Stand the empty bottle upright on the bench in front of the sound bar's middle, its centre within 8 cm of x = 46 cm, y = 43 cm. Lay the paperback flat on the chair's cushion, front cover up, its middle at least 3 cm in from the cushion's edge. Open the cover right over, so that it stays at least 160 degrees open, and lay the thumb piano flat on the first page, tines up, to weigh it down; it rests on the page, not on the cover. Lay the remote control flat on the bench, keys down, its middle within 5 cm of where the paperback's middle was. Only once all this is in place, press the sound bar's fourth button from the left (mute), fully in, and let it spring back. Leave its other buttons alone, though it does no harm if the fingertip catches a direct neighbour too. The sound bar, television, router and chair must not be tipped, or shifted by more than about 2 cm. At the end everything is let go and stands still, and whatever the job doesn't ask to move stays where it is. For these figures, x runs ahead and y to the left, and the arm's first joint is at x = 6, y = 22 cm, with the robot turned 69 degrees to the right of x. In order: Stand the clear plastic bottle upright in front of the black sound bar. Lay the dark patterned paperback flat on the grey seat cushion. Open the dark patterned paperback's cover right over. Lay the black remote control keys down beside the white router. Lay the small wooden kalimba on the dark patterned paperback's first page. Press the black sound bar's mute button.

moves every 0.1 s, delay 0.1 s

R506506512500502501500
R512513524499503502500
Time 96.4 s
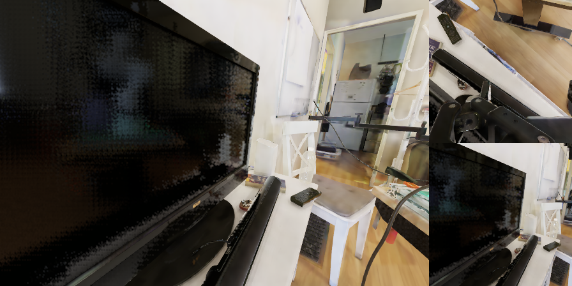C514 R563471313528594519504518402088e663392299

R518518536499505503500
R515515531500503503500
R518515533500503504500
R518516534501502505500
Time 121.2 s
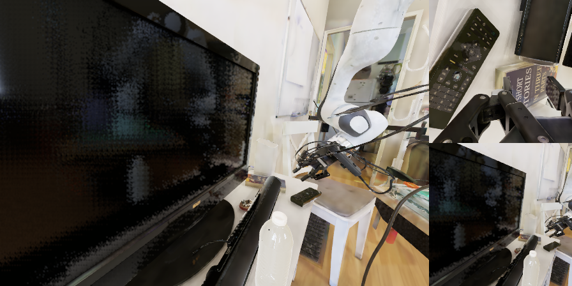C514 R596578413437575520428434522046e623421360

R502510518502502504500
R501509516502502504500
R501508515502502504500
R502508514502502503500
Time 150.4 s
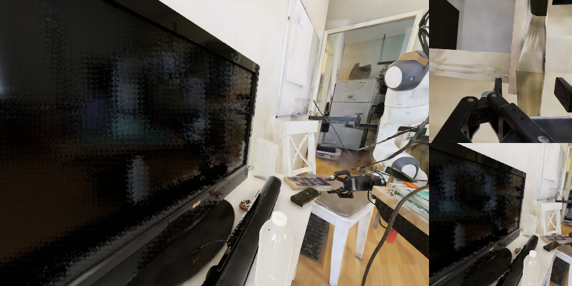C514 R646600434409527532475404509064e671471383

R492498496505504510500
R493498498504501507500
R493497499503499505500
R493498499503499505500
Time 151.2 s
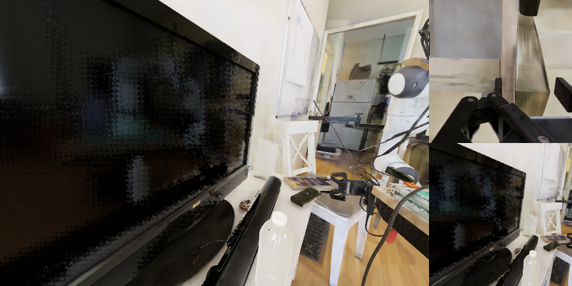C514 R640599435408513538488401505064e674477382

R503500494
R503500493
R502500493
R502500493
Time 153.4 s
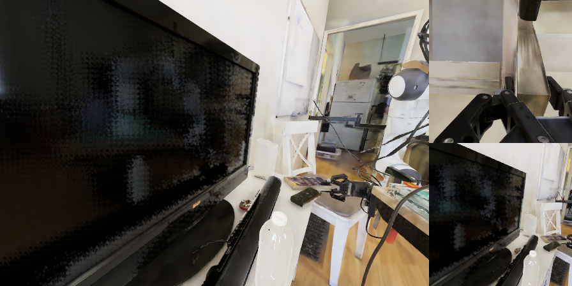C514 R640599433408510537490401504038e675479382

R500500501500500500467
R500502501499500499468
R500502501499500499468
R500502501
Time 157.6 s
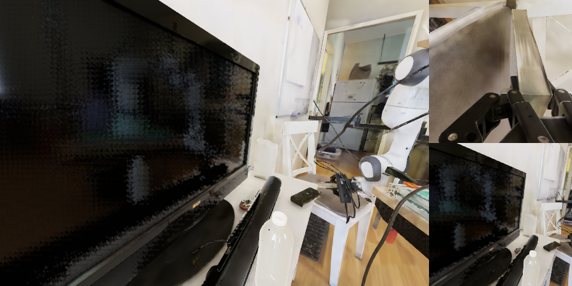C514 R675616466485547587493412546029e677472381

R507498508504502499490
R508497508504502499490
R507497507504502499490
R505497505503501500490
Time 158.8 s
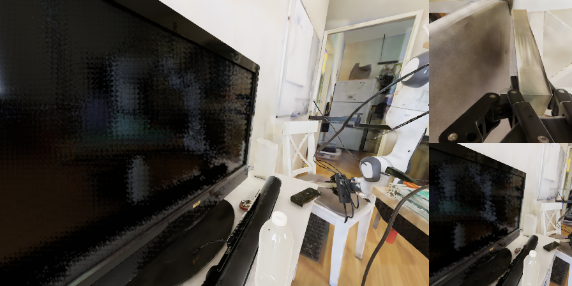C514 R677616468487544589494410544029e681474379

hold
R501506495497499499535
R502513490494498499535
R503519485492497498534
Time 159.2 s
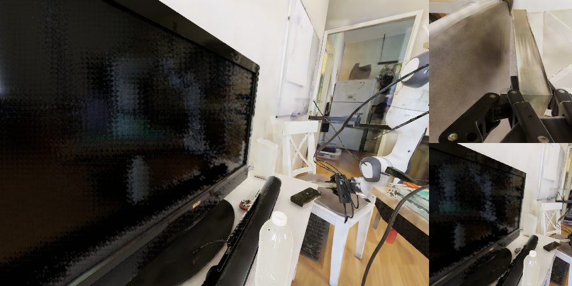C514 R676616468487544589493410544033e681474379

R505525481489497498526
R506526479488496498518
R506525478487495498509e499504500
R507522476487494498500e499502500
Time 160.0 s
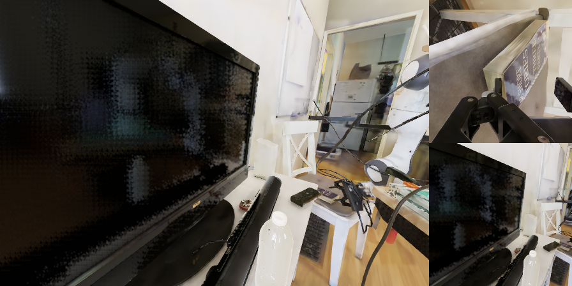C514 R678625457478557579482418555064e682475379

R508502483491495498500
R508493482492493498500
R507486479492490498500
R507487480492492499500
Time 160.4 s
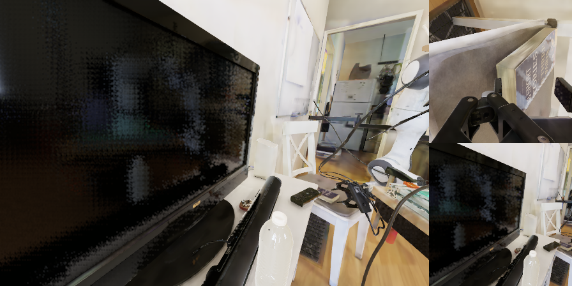C514 R679626453471561574476421556064e683474379

R507489484493496499500
R506493487494499499500
R503497488494501499500
R503499488494501499500
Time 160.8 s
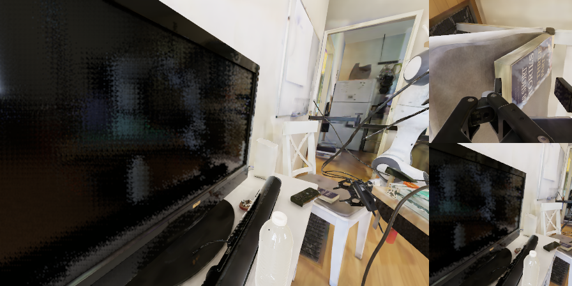C514 R679623451467562571472422555064e683471379

R504500489494501499500
R503498492496501499500
R502498496
R501498498
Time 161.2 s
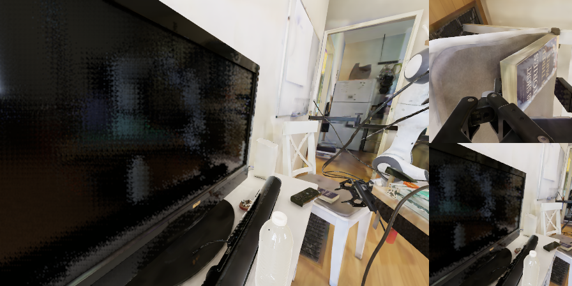C514 R680623449468565569472424559064e683469379

hold
hold
R499502501
R500502501
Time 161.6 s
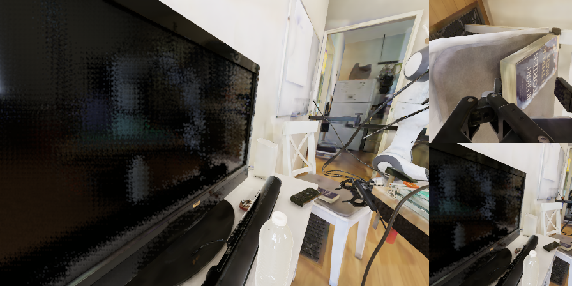C514 R680622448468566568471425559064e682468379

R501502501
R501502501
R501502501
R501501501
R501501501
R499508505503497502461
R497514508506494503461
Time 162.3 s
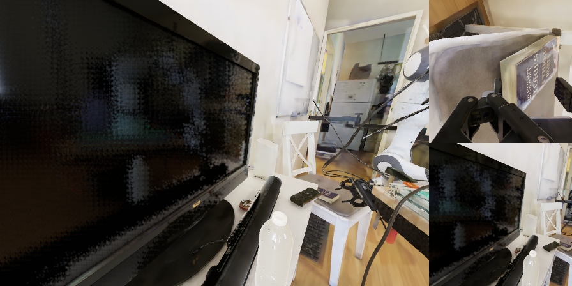C514 R680622448468566568471425559062e682469379

R496518511508492504465
R497517510507493504474
R497517510506494504483
R497514510505495504492
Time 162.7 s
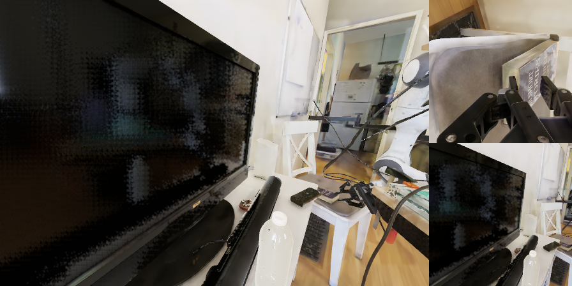C514 R679625450463563569469422555029e683473379

R497511511505496504500
R498509510505496503500
R497509510504497503500
R497509510503498502500
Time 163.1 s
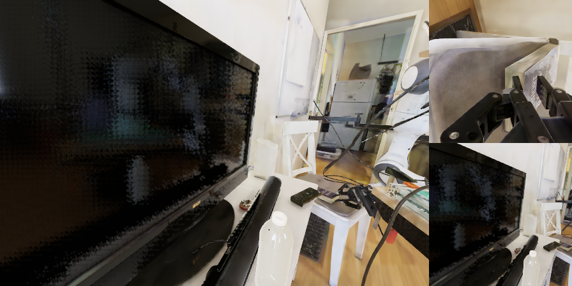C514 R678628452460560569469420552025e683477379

R496508510503498502500
R496506508502498502500
R495504506502498502500
R495503505502498502500
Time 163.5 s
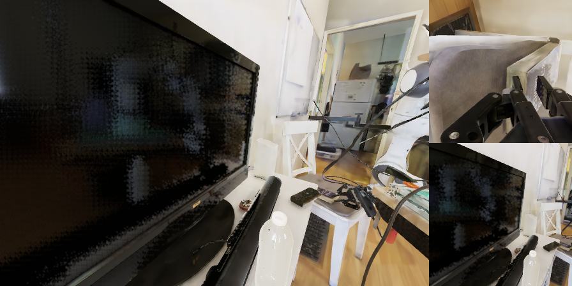C514 R678629453460560569469420551025e683480379

R496503504502498502500
R496503503502498502500
R496502503502499502500
R497502503
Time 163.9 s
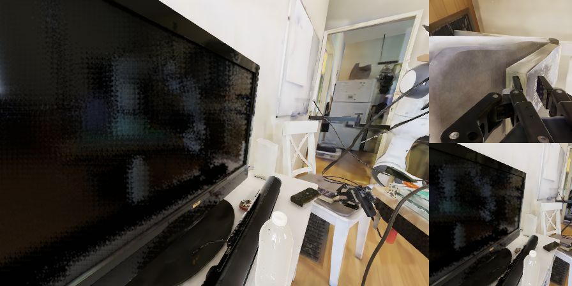C514 R678630454459559569469419550025e682481379

R499501502
hold
hold
hold
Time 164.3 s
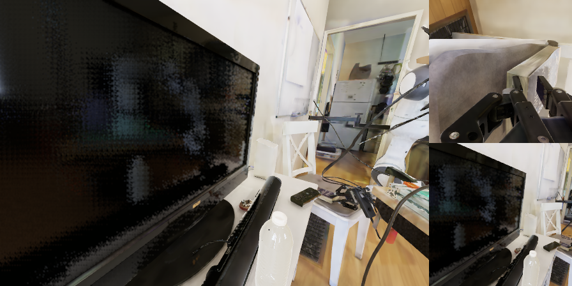C514 R677631454458558570469418549025e683482378

hold
hold
hold
hold
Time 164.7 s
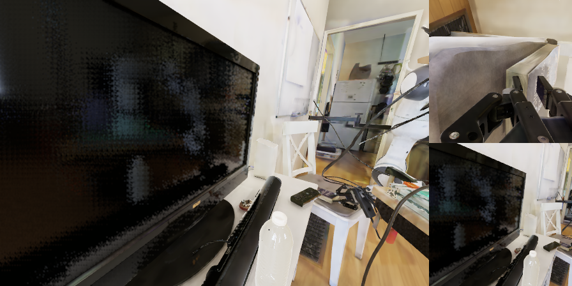C514 R678630454458557570470418549025e683482378

hold
hold
R499500499500499500475
R499500499500499500475
R499500499500499500478
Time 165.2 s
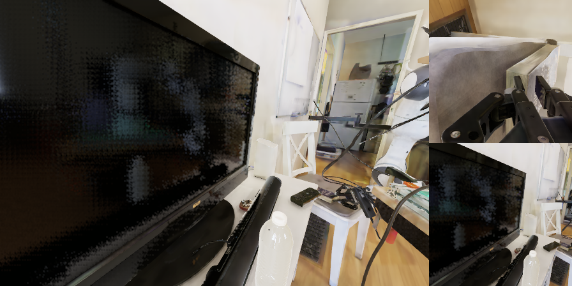C514 R677630454458557570470418549017e683482378

R500500500500500500488
hold
hold
hold
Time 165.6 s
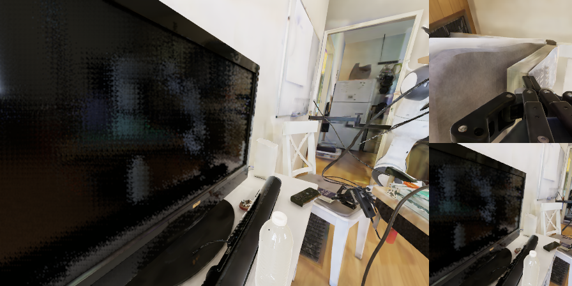C514 R677630454457557570470418548002e683482378

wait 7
R500496500498500503498
R501492500496500506498
R501489500494500509498
R501486501493500510498
R502484501492500511498
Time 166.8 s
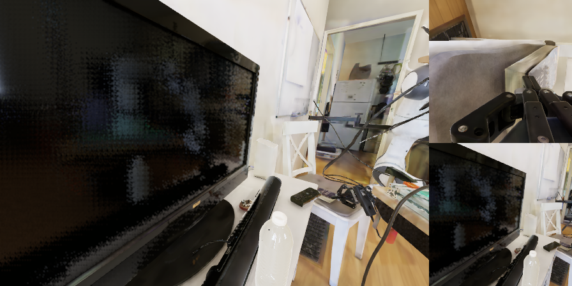C514 R677629455455557568474418551002e684481378

R502483501492501512498
R502487501495501509498
R502490501497500506498
R502493500499500503498
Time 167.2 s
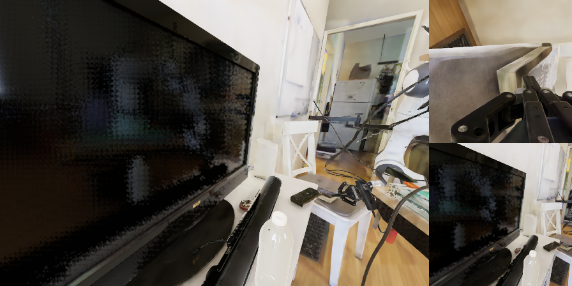C514 R677626455450557565482420557002e684480378

R502494500
R502494500
R502494500
R502494500
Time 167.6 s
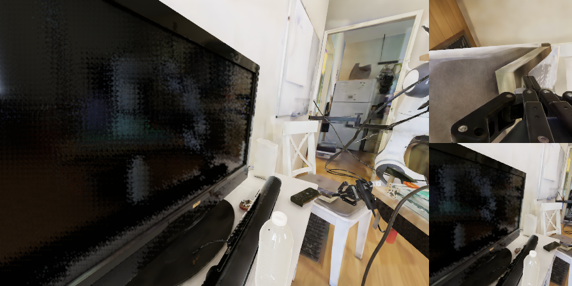C514 R677626455449557564483420558002e684479378

R502495501
R501496501
R500496501
R499497500
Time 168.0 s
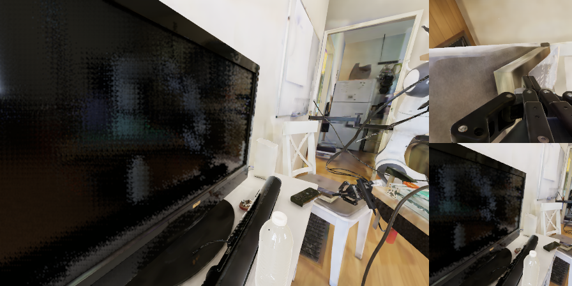C514 R678625455448557564484420558002e684479378

R498498500
R498498500
R498499500
hold
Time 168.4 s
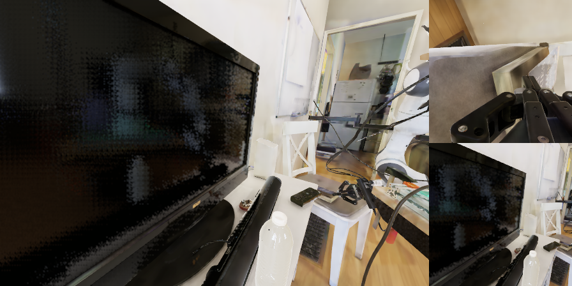C514 R678625455448557564484420558002e684479378

hold
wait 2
R498496501500500500540
R497492503500500500540
R495491507500500500540
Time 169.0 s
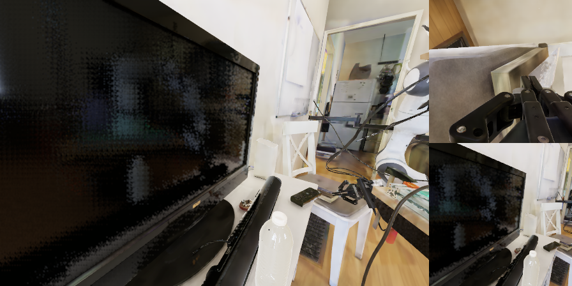C514 R678624455448556564484420557010e684478378

R493492511499500500540
R490495515499500500540
R488498517498500499540
R486499521498501499532
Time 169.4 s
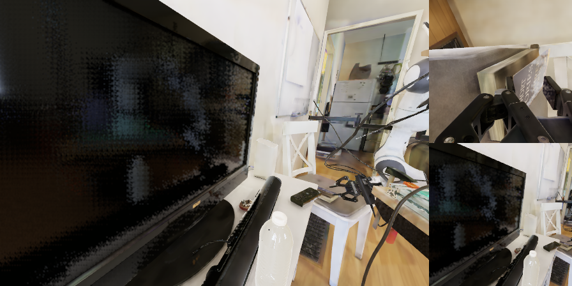C514 R677621458447555565485419556040e684476378

R486500525498501498523
R494495529501505497515
R503489532504509496506
R517484532509515496500
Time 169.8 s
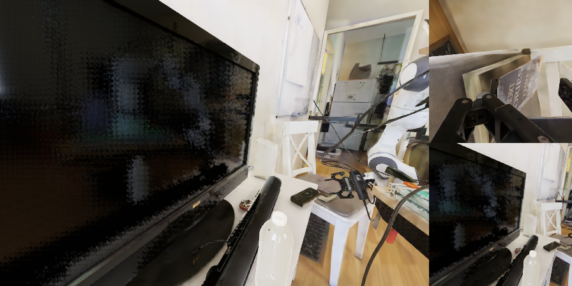C514 R672617464447553566486418555072e682475379

R529482530512518495500
R537486525514520494500
R541489520515521494500
R542495518515521495500
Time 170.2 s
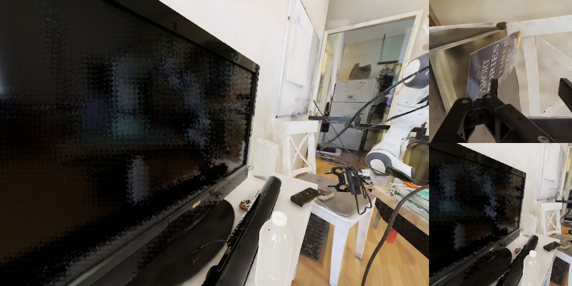C514 R677611473459547578491412547072e683473379

R541500517516521495500
R539511518511518495500
R535520518506515496500
R528523518503511496500
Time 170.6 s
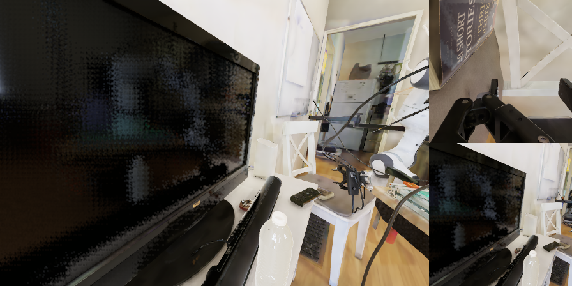C514 R690607478478535591495406535072e688475377

R522526518499507497500
R517529515496505497500
R515530513493503497500
R511529511493503498500e484528503
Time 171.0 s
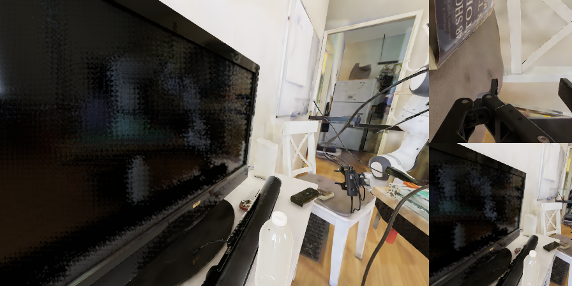C514 R697610482486534593495406534072e688481376

R508527510493502499500
R505525507494502499500
R503525506495502499500
R503525504496502499500
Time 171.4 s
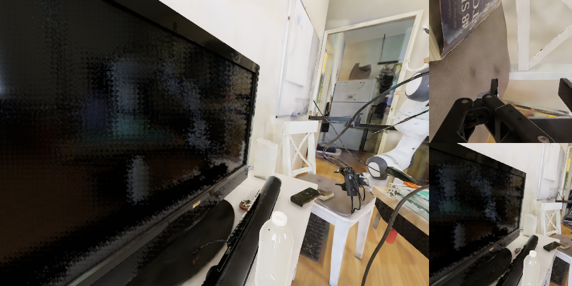C514 R699613484487537592494407537072e686484376

R504526502496502500500
R504527501496502500500
R503524501496502499500
R502521502496502499500
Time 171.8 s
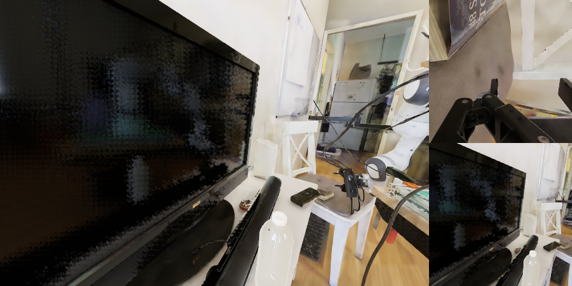C514 R700615484487538592494407538072e685487376

R501518502496501499500
R501516502497501499500
R501516501497501500500
R501516500496502500500
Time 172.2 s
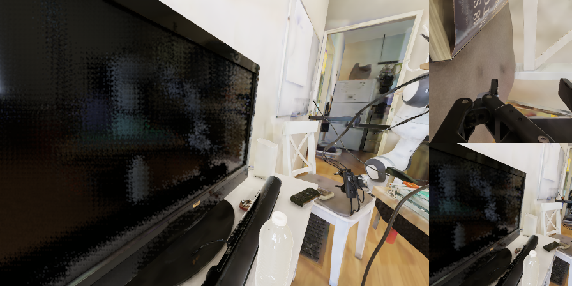C514 R700617485487539591494408538072e685489376

R501513501497501500500
R501507503
R502502504
R503499503
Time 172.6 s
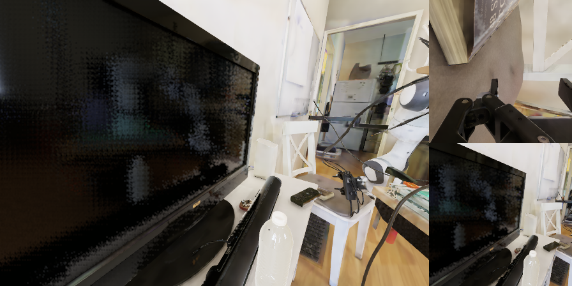C514 R700621484487541590495409541072e683491376

R503498502
R502498500
hold
hold
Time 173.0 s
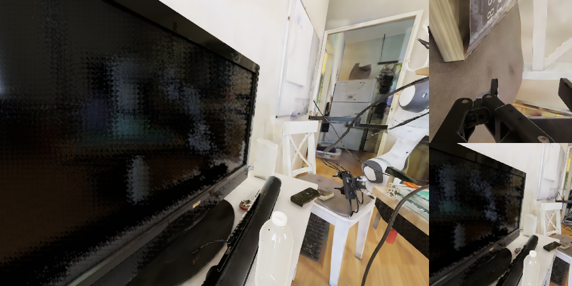C514 R700620485488541590494409541072e683492376

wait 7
R499497487
R499494477
R495490467
R491485463501498500500
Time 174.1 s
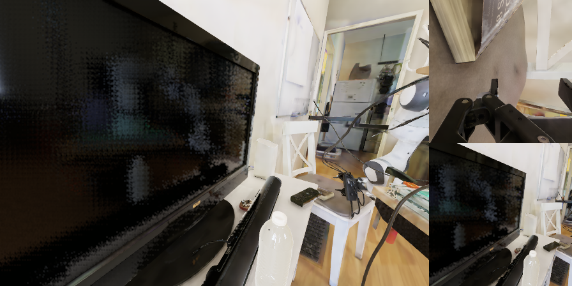C514 R700622482488543590495410542072e684491376

R479484464500494501500
R467484466499491502500
R469485476500491502500
R464486480499490502500
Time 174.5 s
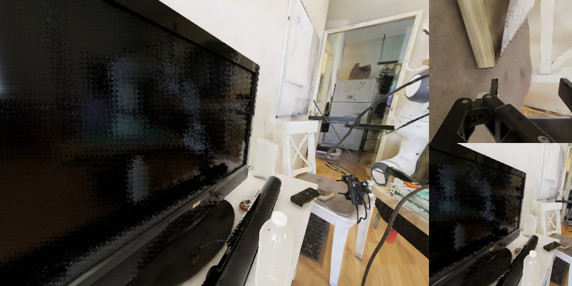C514 R696622472485544588496410544072e686484376

R462487482499490502500
R467488486500491502500
R467490489501491502500
R469491491501492502500
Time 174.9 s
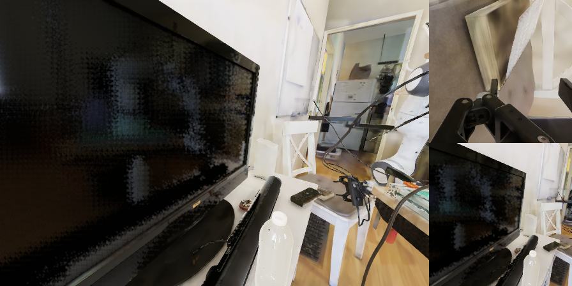C514 R687621467478546586495412547072e686480377

R471492493501493502500e492490504
R477492495501494501500e493491504
R479492497501494501500
R482492498502495501500
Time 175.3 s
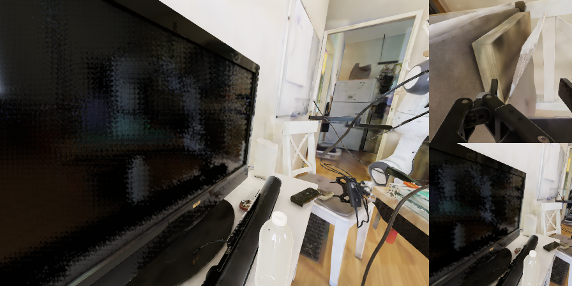C514 R681621464474547584495412547072e684478378

R484492498502495501500
R485492498502496501500
R485492498502496500500
R485492499502496500500
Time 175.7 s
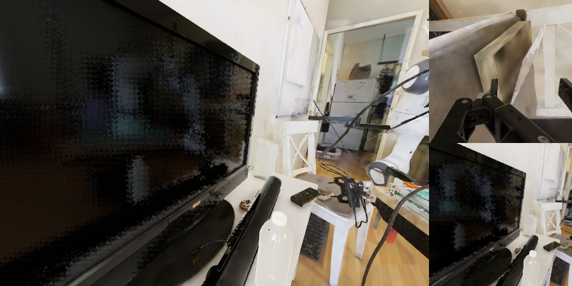C514 R677621464472547584495412548072e683478378

R485492499502496500500
R488491500502496500500
R491491501502496500500
R493491501502497500500
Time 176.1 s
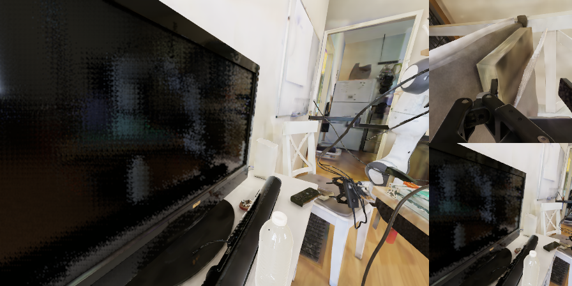C514 R675622463471548583494413548072e682478379

R494491501502497500500
R494492501502497500500
R494492501502497500500
R495493501502497500500
R496495501
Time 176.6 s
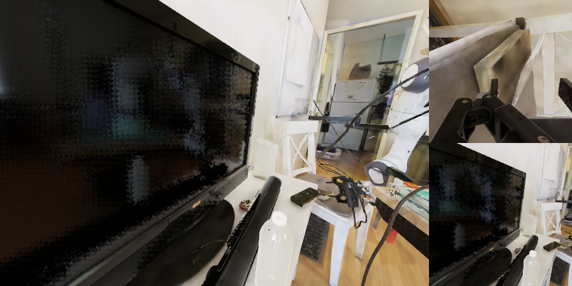C514 R674621463469547583494412547072e682477379

R498497500
hold
hold
hold
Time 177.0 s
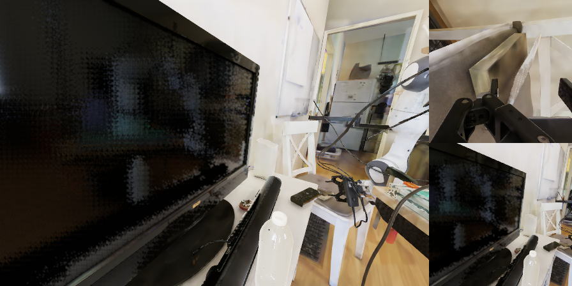C514 R673619463468546583493412546072e682476379

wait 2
R499501504
R497500507
R496500510
R494500514
R494501516
R495503516
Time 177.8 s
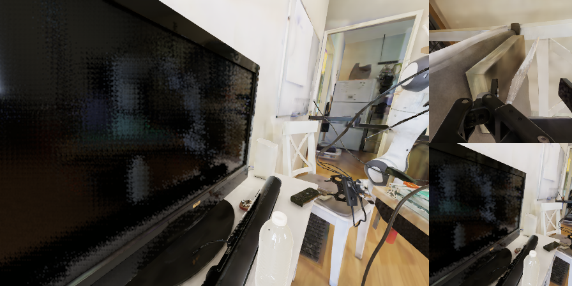C514 R672618465467545583492411546072e682476379

R496505515
R498507514
R498508514498503500500
R499510514497503501500
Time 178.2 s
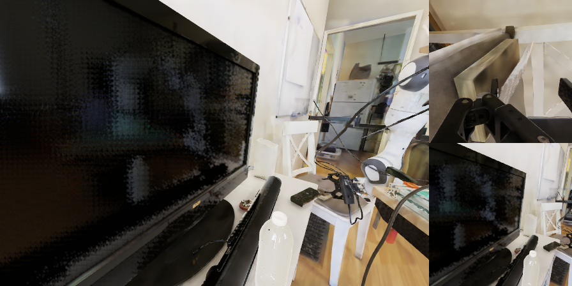C514 R670617468466544583491411544072e680476380

R499510513497503501500
R501511511497503501500
R502512509497503501500
R502512507497503501500
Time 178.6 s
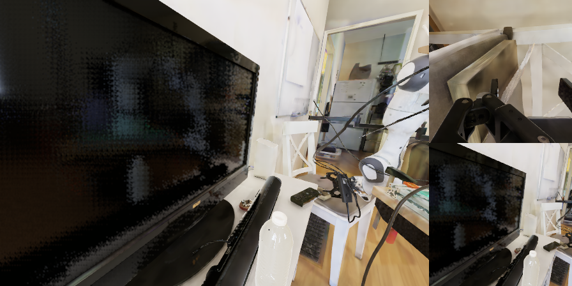C514 R669617470466544583491411544072e680476380

R503512506498503501500
R502512506498503501500
R502511506498503501500
R502510505498503500500
